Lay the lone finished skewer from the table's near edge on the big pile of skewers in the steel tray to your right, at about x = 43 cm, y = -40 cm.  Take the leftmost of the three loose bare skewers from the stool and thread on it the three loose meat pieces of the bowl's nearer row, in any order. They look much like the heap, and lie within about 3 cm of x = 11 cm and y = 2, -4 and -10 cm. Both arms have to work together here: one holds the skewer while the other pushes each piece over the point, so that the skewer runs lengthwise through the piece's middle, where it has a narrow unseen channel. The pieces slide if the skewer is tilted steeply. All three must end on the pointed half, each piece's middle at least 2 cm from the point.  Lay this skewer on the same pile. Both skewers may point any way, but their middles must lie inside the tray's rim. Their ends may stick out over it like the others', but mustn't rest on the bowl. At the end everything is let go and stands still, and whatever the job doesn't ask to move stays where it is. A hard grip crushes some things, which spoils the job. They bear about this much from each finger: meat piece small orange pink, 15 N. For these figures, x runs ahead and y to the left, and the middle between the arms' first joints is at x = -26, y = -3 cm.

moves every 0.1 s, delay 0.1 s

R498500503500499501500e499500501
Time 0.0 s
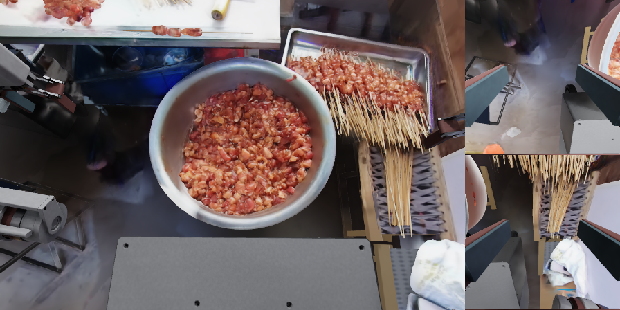C570 R602609294501600500600499497079e613601249 L404606314503600503600497497079e399595260

R494502508500495502500e495500502
R485501517502489504500e489499505
R476500525504484506500e484497508
R468499533505480507500e479496511
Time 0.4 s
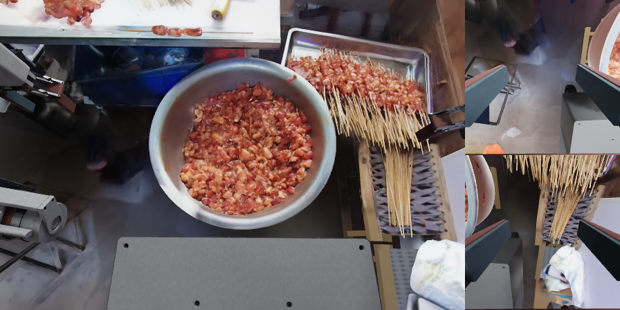C570 R596609302495600504599504515079e608600252 L404606314503600503600497497079e399595260

R461497537506477508500e475494513
R452495541508474509500e472492514
R447493542510472509500e470491513
R441490541512471509500e468489513
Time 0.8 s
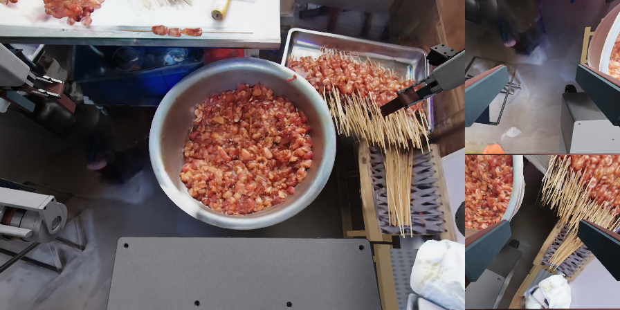C570 R575605320479597513584511554079e597596257 L404606314503600503600497497079e399595260

R435486541513471509500e466488513
R433484537513471508500e466486513
R433484532513472507500e468486510
R434482529514474507500e469486508
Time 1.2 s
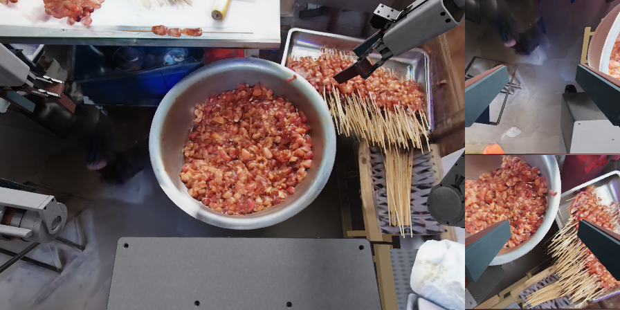C570 R546597337460589521550502587079e583591263 L404606314503600503600497497079e399595260

R436481523514477507500e470486506
R443483518512480506500e474488504
R450485513511482505500e478488504
R459487510509486504500e483491502
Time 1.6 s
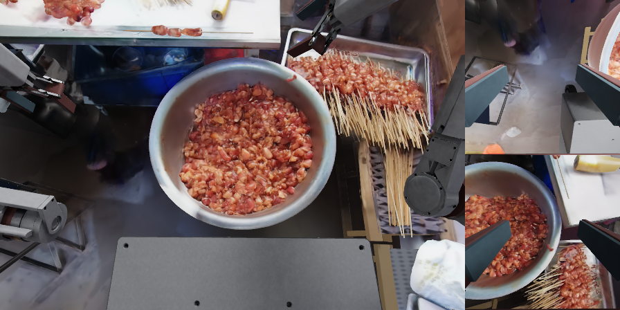C570 R520587346445580524520485597079e572585265 L404606314503600503600497497079e399595260

R471492505506491502500e488493501
R484497503503495501500e493497500
R495502500e498499500
R501504499
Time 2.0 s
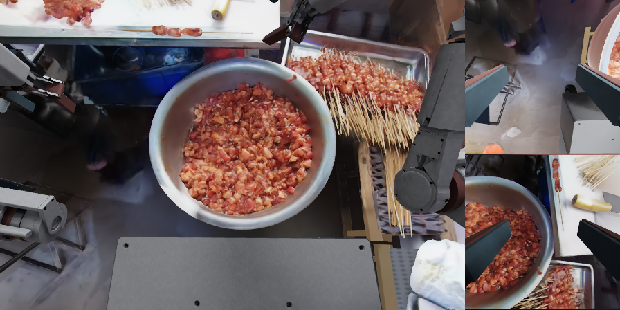C570 R511584348441577524511478597079e568582266 L404606314503600503600497497079e399595260

R502505500
R502505500
R502505499
R502505499
R501503500
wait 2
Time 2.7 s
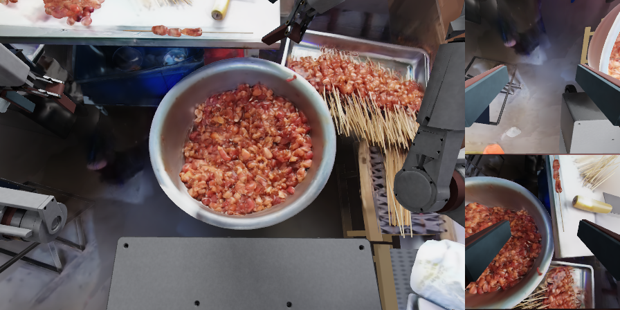C570 R511584348441577523510479597079e568582266 L404606314503600503600497497079e399595260

hold
R497505509500499500460
R494510518500499500460
R490516528499498500460
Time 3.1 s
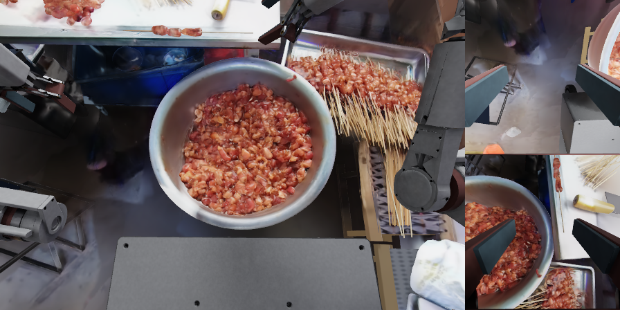C570 R509587351440577522510479597050e568581268 L404606314503600503600497497079e399595260

R486520537500496500472e510481518
R490516527500497500488e510485515
R496509517
R498504508
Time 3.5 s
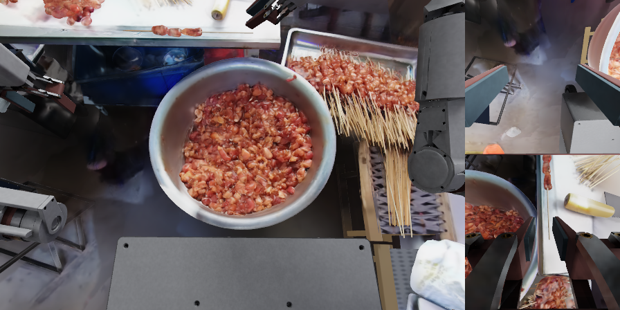C570 R505593363439577520506479598022e570576272 L404606314503600503600497497079e399595260

hold
hold
hold
R496507502500499500494
R491513505500499500494
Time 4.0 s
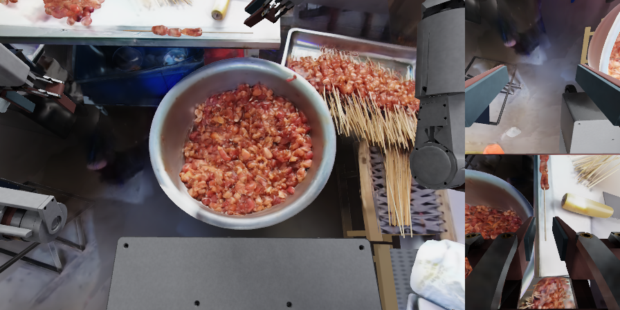C570 R504594364439577520506479598021e570575273 L404606314503600503600497497079e399595260

R486521507
R482528509
R485523506
R491515503
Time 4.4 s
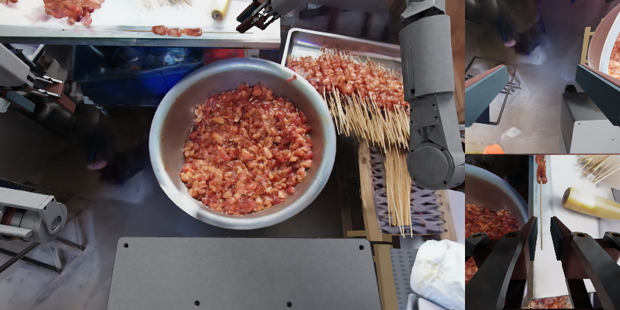C570 R499604368440577520506479598017e569574273 L404606314503600503600497497079e399595260

R494511502
R495510501
R498505500e505501501
Re505501502
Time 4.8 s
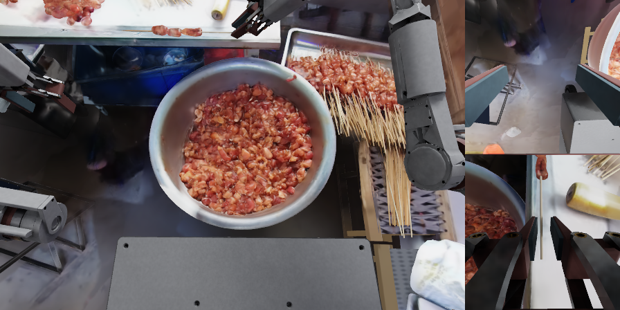C570 R496607369439576520505478597017e568574273 L404606314503600503600497497079e399595260

hold
hold
hold
R500501500500500500495
R500500500500500500495
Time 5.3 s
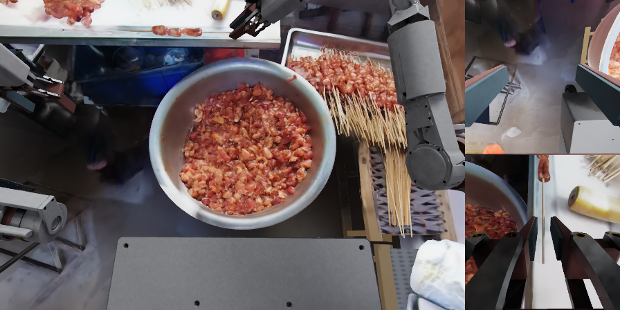C570 R496607368439577520505478598015e569574273 L404606314503600503600497497079e399595260

R500500500500500500492
R500500500500500500493
R500500500499500500495
hold
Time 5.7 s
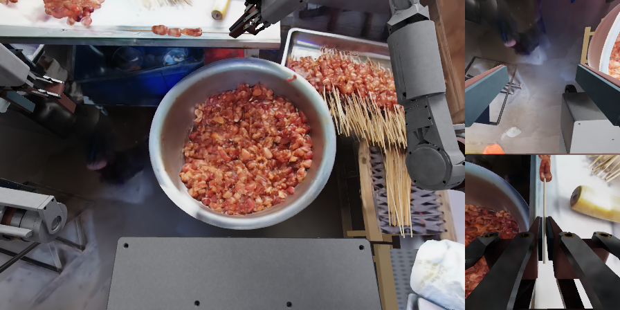C570 R496607368439577519505480598003e569574273 L404606314503600503600497497079e399595260

hold
hold
hold
R501491499 L508501498500505500500
R503483498 L516502495500510500500
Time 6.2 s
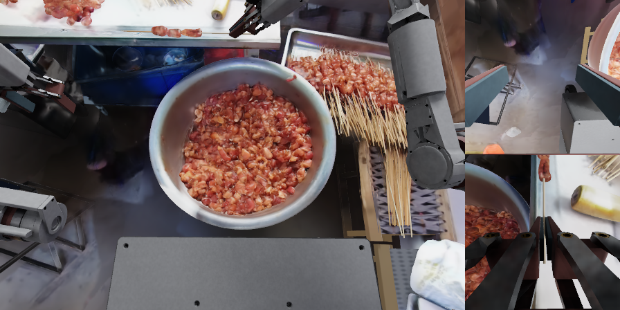C570 R496607368439577518505480598002e569574273 L405606314503600503600497494079e399596260

R511478495500503500500 L531504490500520500500
R518476492500507501500 L543506487500528500500
R534486488499515501500 L548506485500531501500
R547497483498523502500 L548506485500531501500
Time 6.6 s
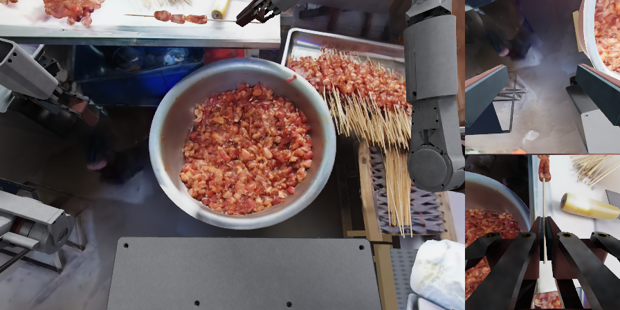C570 R505596365441577526517480596002e571580269 L421608309503600501591498458079e403597259

R555503480497526502500 L549507485500531500500
R558504478497526502500e521538469 L549507484501531500500e518504497
R559503478497527502500e522533470 L549506484501532500500e518502498
R559502479497527502500 L549506485500531501500
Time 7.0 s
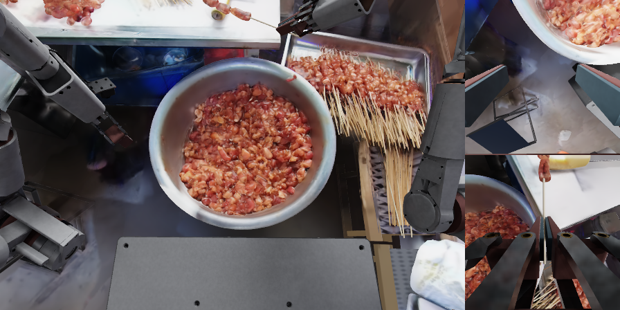C570 R529597357453576544555486582002e577595257 L442611302503600501561499421079e409599258

R558506478497527502500 L548507485500531501500
R557508478497527502500 L547507485500531501500
R556516478497526502500 L548507486500531501500
R554522480498524502500 L547508487500531500500
